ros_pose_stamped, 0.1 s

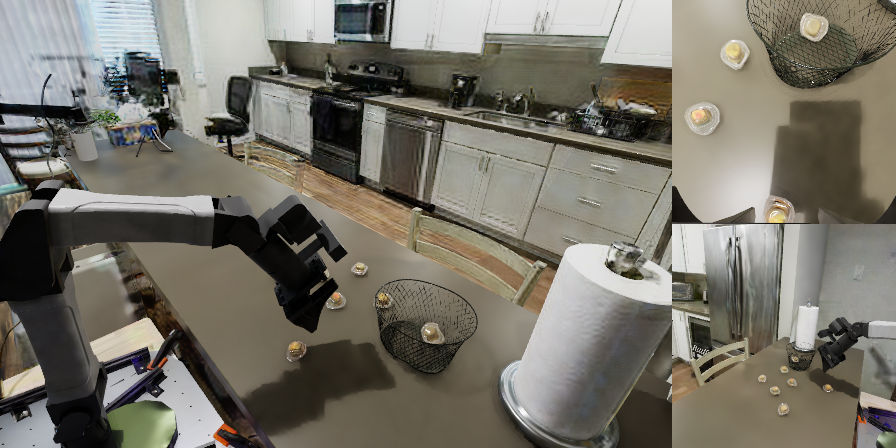R 372 -137 104, 54 -22 -81, -36 -93 1, 54. Camera 74 -534 578, 59 65 -48, 75 -66 3
pose: {position: {x: 0.3718, y: -0.1373, z: 0.1035}, orientation: {x: 0.937, y: -0.173, z: 0.299, w: 0.061}}
gripper: {position: 0.0541}

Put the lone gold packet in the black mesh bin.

pose: {position: {x: 0.3468, y: -0.1234, z: 0.0985}, orientation: {x: 0.930, y: -0.199, z: 0.303, w: 0.064}}
gripper: {position: 0.0538}
